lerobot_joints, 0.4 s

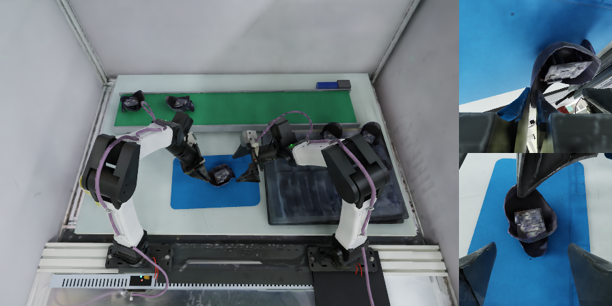R joints 28 109 53 12 -65 -39, 282 8 72, -15 94 -29, 99 15 -2, 84. L joints -19 106 64 -44 28 -41, 255 109 51, -8 -48 -87, 38 -82 42, 5. Camera -173 9 950, 50 2 -86, 1 -100 -2
{"right_j1.pos": 28.0, "right_j2.pos": 109.1, "right_j3.pos": 53.3, "right_j4.pos": 12.0, "right_j5.pos": -64.6, "right_j6.pos": -39.1, "right_grip.pos": 99, "left_j1.pos": -19.0, "left_j2.pos": 106.0, "left_j3.pos": 64.0, "left_j4.pos": -44.1, "left_j5.pos": 28.5, "left_j6.pos": -41.4, "left_grip.pos": 6}

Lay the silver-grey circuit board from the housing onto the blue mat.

{"right_j1.pos": 28.7, "right_j2.pos": 111.2, "right_j3.pos": 56.7, "right_j4.pos": 9.3, "right_j5.pos": -68.7, "right_j6.pos": -42.4, "right_grip.pos": 100, "left_j1.pos": -19.2, "left_j2.pos": 106.5, "left_j3.pos": 64.5, "left_j4.pos": -45.1, "left_j5.pos": 27.9, "left_j6.pos": -41.6, "left_grip.pos": 0}
